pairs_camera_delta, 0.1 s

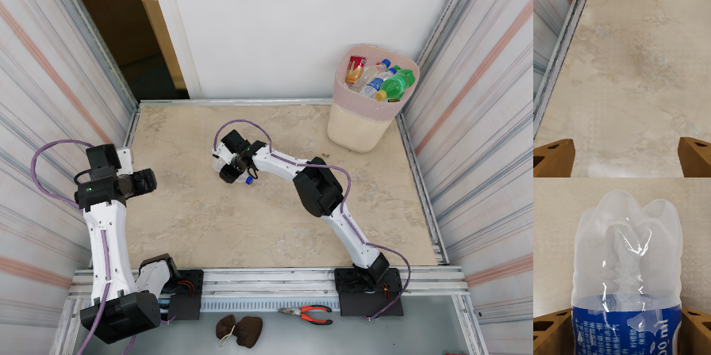R -137 -29 1091, -44 19 88, 51 -75 41, 55. L -373 16 828, -16 -6 98, 95 -27 14, 63. Camera 962, -1 -49 -87

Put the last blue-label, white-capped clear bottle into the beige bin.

R: position x=+11 y=-3 z=-19 rotation rx=-2.0 ry=+2.1 rz=-0.9 grip=-5 | L: position x=+0 y=+0 z=+0 rotation rx=-0.1 ry=+0.0 rz=+0.1 grip=+1
